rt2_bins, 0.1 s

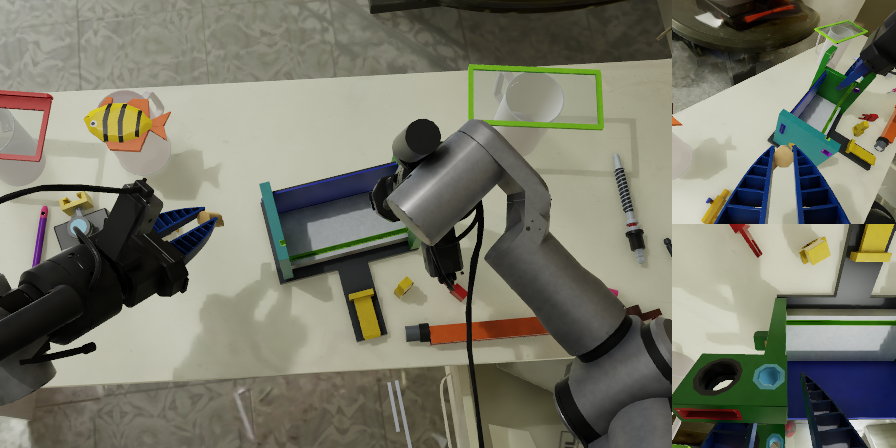R 479 -59 105, 23 6 -97, -28 96 -1, 37. L 413 200 182, 59 -62 -51, -64 -75 18, 18. Camera 138 31 1125, 28 1 -96, 2 -100 0

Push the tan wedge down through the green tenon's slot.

0 126 127 134 128 128 129 160 128 128 128 128 128 128 249
